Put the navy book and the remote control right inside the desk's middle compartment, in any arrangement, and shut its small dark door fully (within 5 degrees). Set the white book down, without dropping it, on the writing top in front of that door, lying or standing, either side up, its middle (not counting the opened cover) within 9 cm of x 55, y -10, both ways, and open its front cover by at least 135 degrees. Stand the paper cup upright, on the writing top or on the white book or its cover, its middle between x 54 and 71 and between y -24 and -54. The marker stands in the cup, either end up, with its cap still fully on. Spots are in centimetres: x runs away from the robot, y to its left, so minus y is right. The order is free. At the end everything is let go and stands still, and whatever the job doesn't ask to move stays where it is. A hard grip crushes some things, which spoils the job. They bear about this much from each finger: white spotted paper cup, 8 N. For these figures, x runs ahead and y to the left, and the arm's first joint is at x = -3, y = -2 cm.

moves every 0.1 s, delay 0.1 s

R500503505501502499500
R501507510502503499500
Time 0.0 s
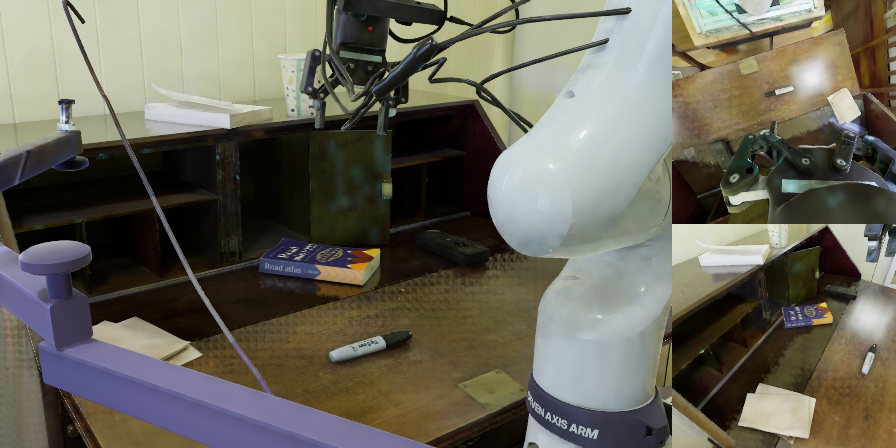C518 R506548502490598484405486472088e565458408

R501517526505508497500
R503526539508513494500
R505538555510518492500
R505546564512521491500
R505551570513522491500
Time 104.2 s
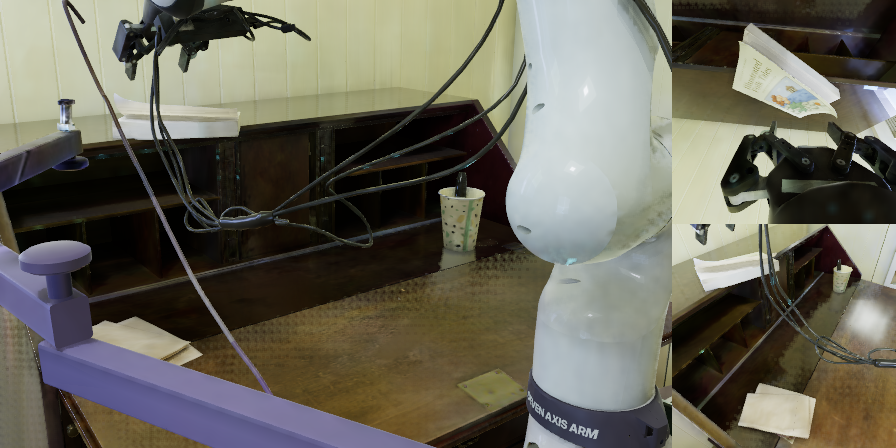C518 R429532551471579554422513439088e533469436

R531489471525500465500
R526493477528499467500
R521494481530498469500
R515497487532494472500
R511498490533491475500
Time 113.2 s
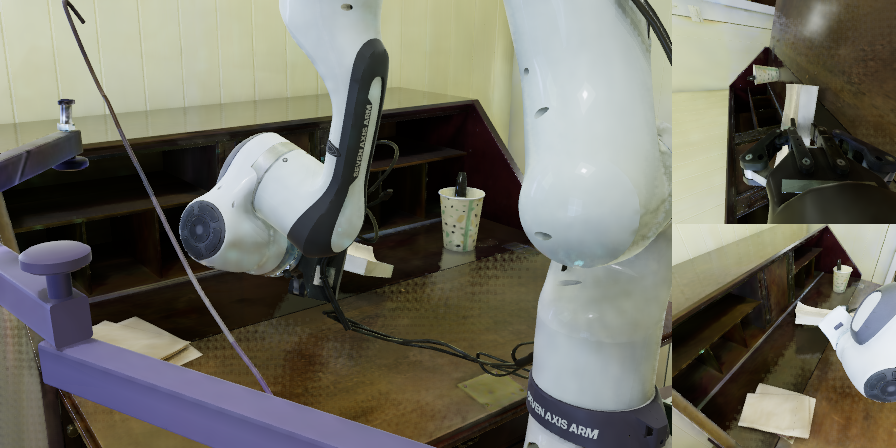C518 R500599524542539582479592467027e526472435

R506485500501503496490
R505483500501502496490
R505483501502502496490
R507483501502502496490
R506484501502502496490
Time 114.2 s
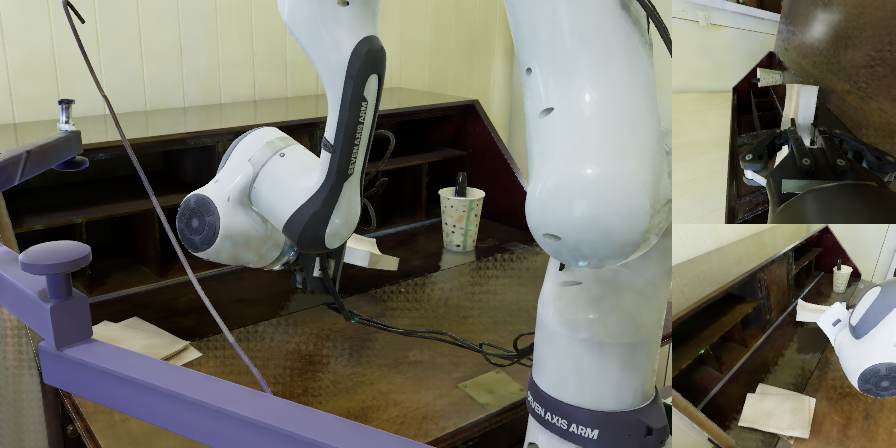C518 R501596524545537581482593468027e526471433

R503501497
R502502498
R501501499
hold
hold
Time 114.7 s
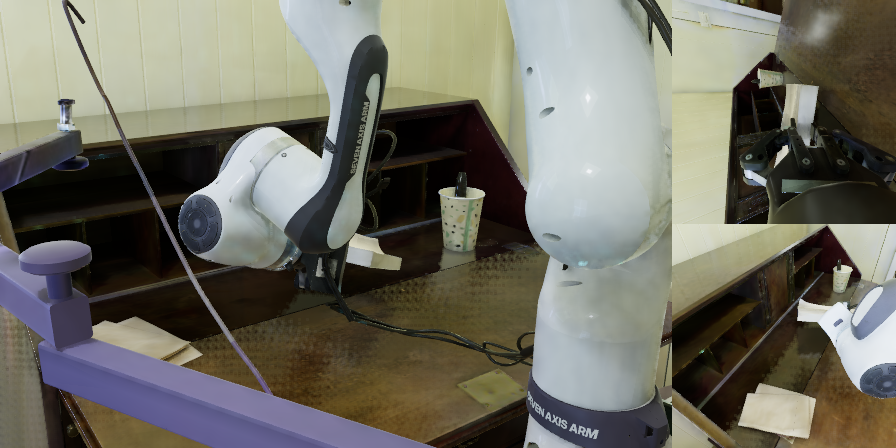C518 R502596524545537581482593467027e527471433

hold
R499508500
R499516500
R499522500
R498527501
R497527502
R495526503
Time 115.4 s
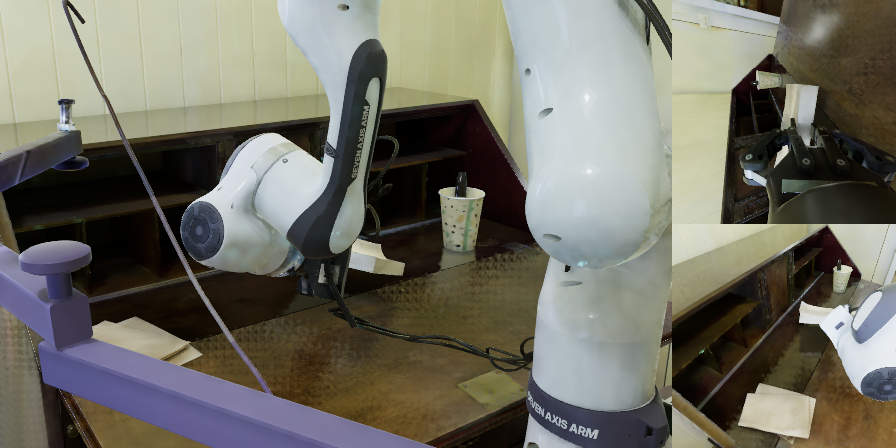C518 R504599523546537581482593467027e525472434

R493520505
R491515506
R490512507501499501540
R490510507501499502540
R492510506500499501540
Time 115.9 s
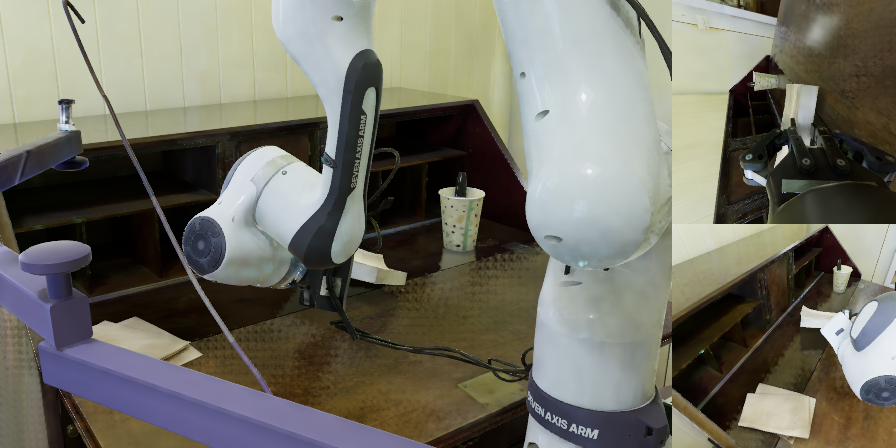C518 R504602522546537580483593467027e523474435

R495509504500499501533
R498508501499500500524
R499506500499500500515
R500503499499500500505
hold
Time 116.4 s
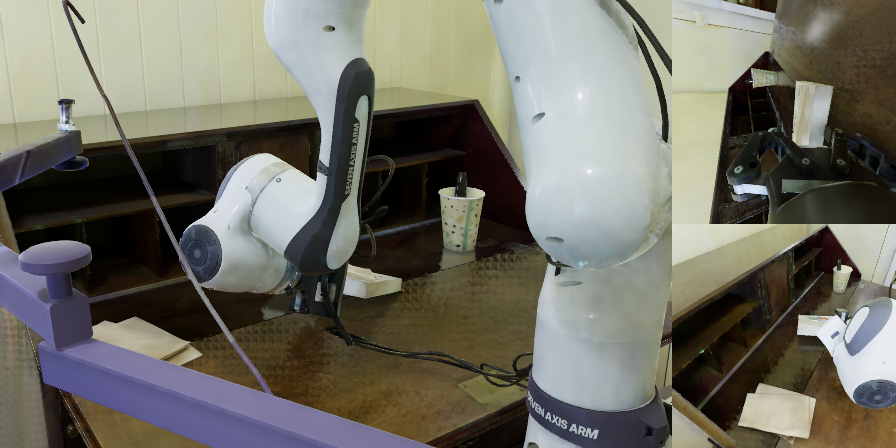C518 R502604524545536581482593468069e521476436

hold
hold
hold
R502499499
R502499499
R502499499
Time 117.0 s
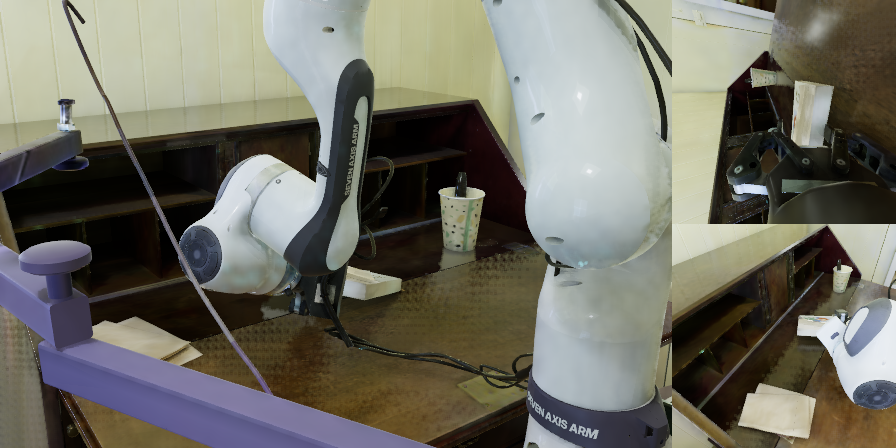C518 R502605524545537581482593468069e521476437

R504501503496500502500
R506504508492500504500
R507505508489500506500
R506503508488500506500
R505502505487499505500
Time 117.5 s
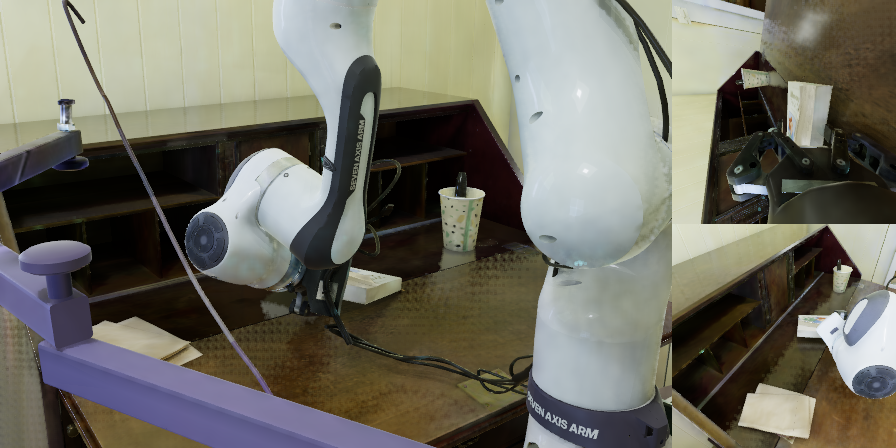C518 R502608525544545578477589462069e523476438

R504501503487499505500
R504502500487499505500
R505503498486500505500
R504503494487500504500
R503502492488500503500
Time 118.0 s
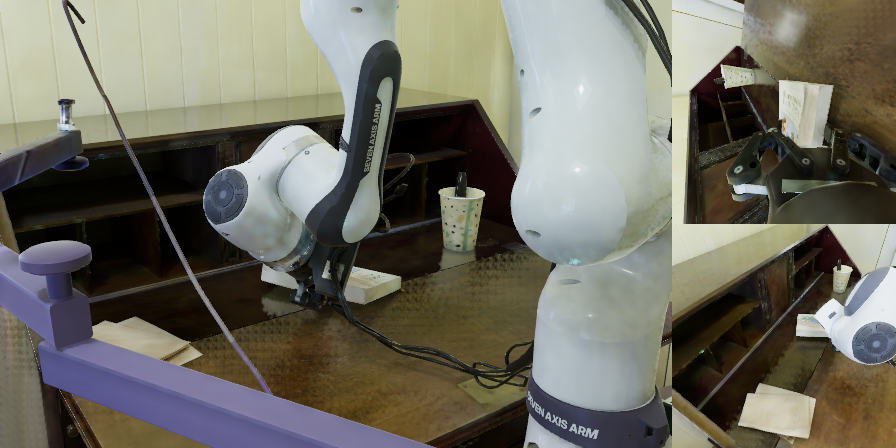C518 R502610527538560570469580448069e529473439

R502501489490500503500
R501501487491499502500
R500500484493499501500
R499500482494500500500
R499500481496500500500
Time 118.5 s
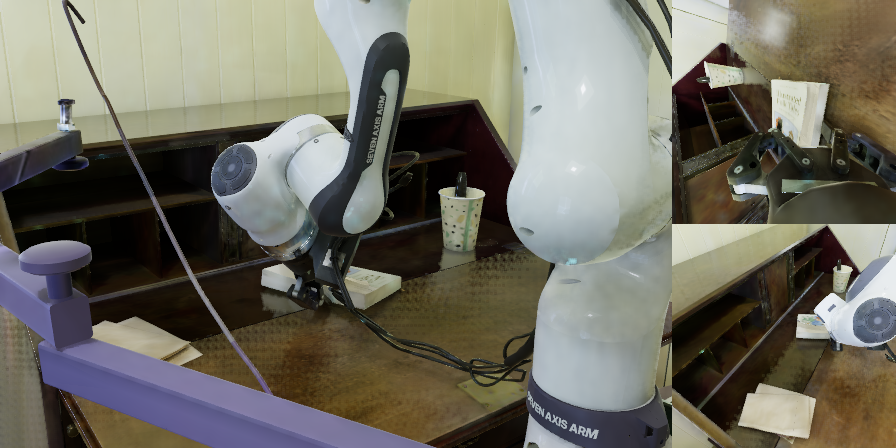C518 R501611525534569564465573441069e532472439

R500500484497500499500
R500500485497500499500
R501501485
R500501484
R499501483
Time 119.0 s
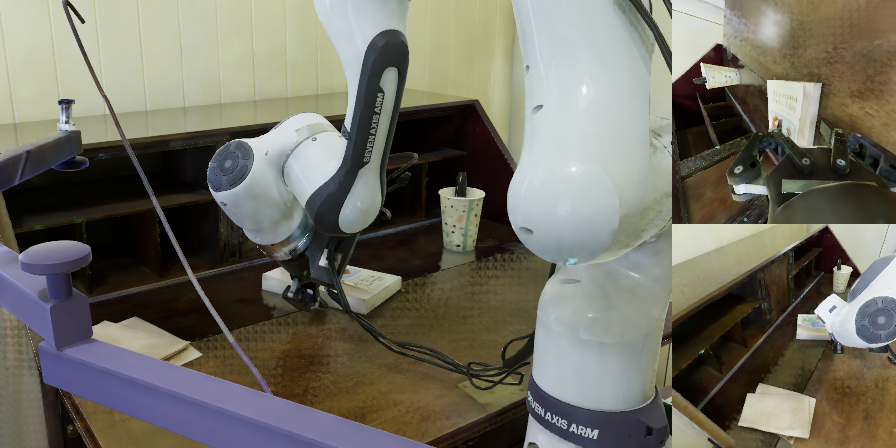C518 R499611523534570563464571440069e532471438

R499501483
R501500486
R503499489
R505499491
R506499492
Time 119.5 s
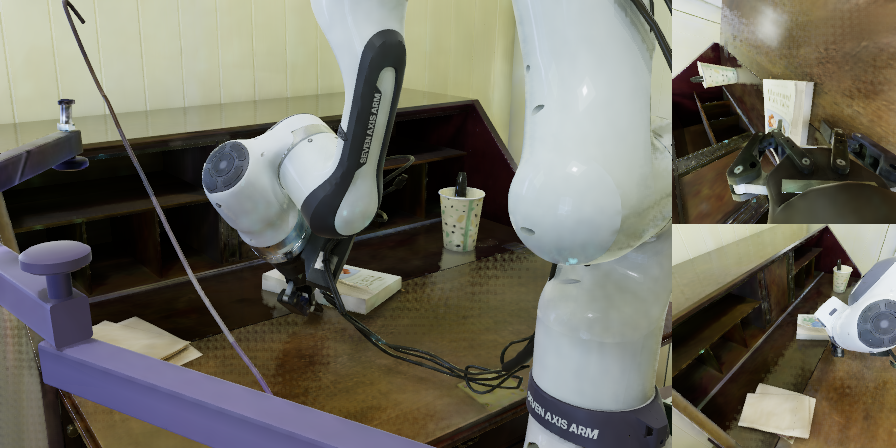C518 R497612520533571562464571439069e532471438

R506499492
R506499492
R505499493
R504498496
R503497499
R503498501
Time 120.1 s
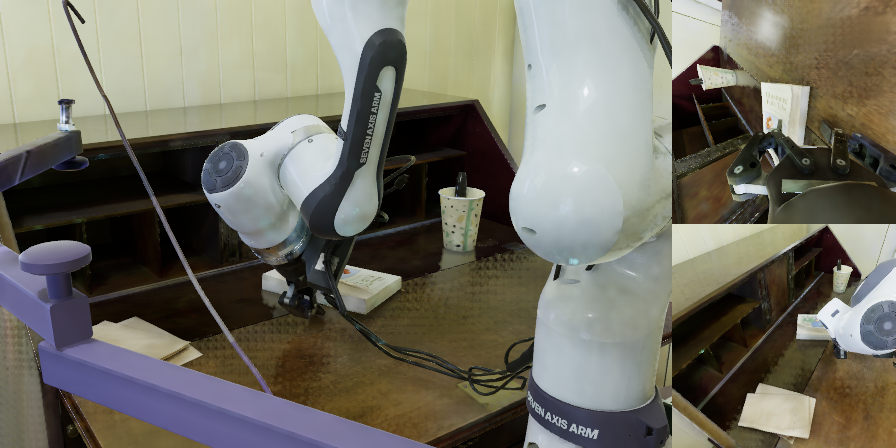C518 R498612517534571561465570438069e532470437

R502499502
hold
hold
hold
hold
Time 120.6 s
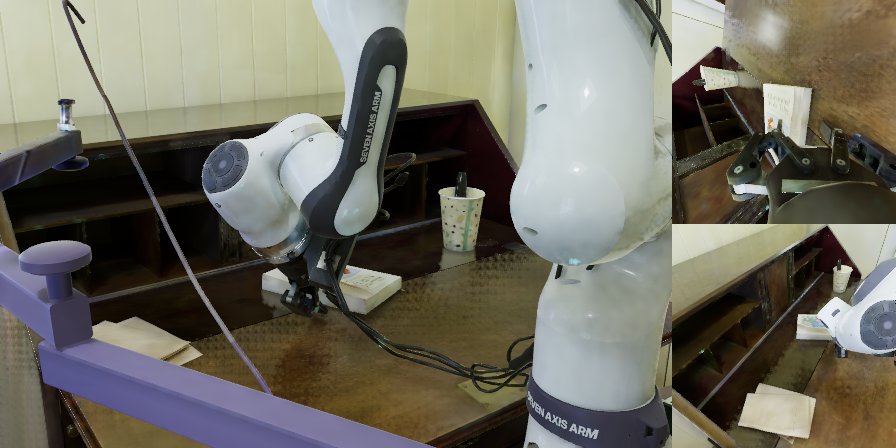C518 R499611518535571562465571438069e532470437

hold
R497498507500505495500
R496496515501511490500
R491494522501515487500
R484498527501516485500
R485504524501511489500
R488510520501506493500
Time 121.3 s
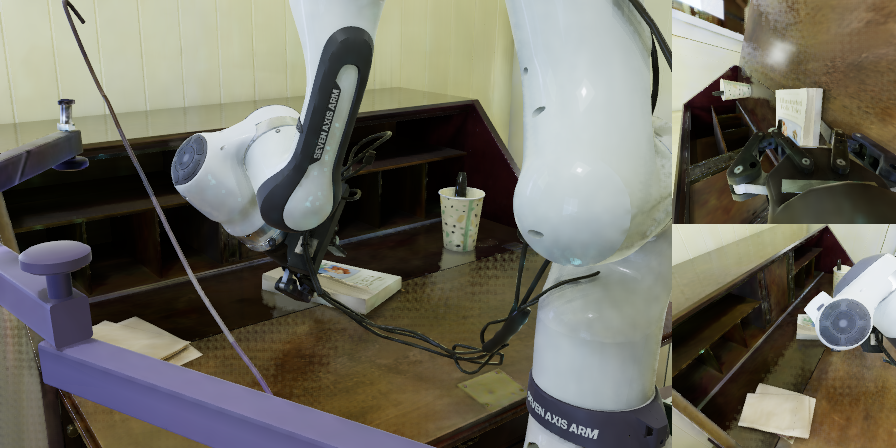C518 R500606522552565556466576444069e528472437

R494511516502503496500
R498508514502502497500
R499503513503501498500
R499499514504501498500
R499497515504501498500
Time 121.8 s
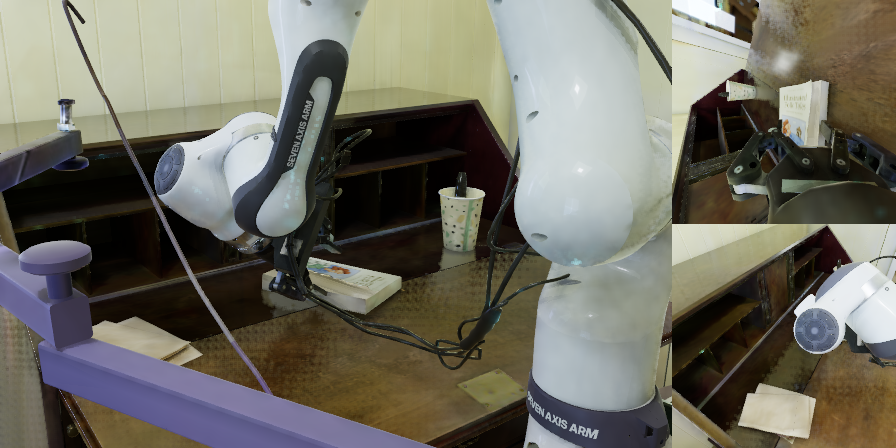C518 R500606525558561555468578447069e524476440

R499495516505500498500
R499493517505500498500
R500492517505499498500
R500489518504499499500
R500487517504499499500
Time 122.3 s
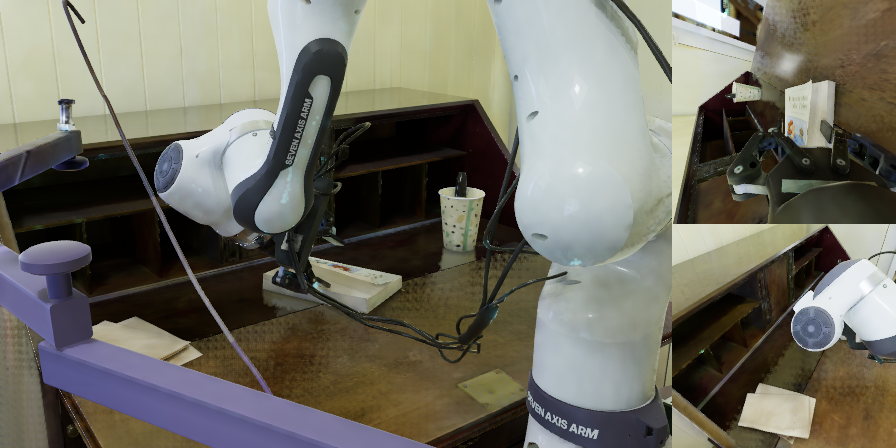C518 R501604527560558555469580449069e524476440

R500485516503499499500
R500484515
R499487513
R498490512
R498494510
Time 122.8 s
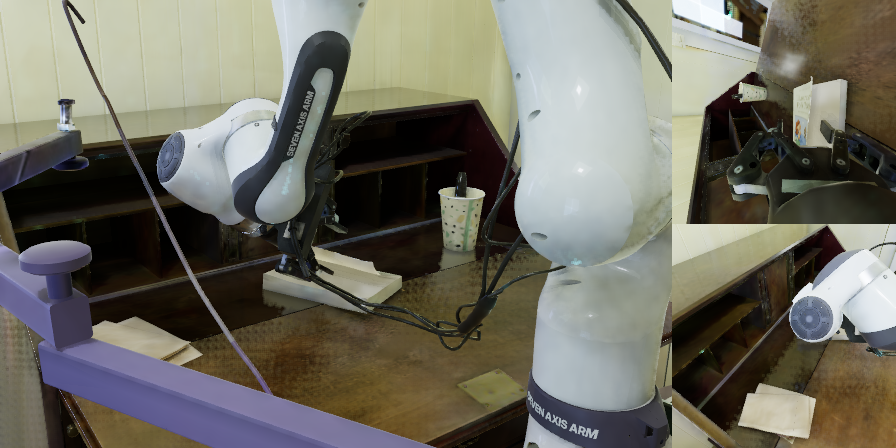C518 R502599530561557556470581451069e525475439

R497497509
R497499508
R497499508
R497499508
R497499508
R498500507
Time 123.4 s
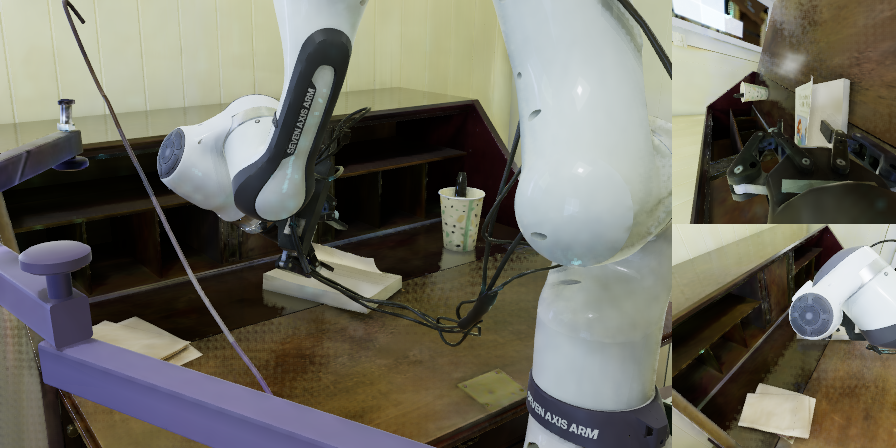C518 R502598530560556556470582451069e525475439

R498501506
R499502504
R499503502
R499503501
R498504500
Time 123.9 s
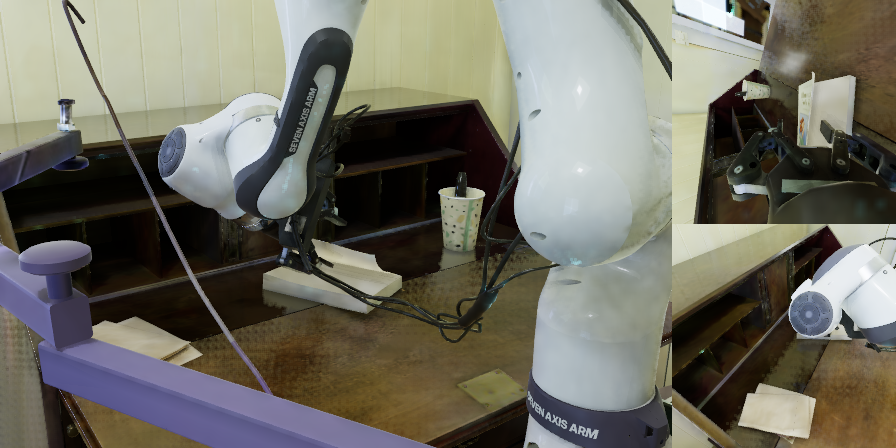C518 R502597532560556558471582451069e526475439

R498504500
R498503500
hold
hold
hold
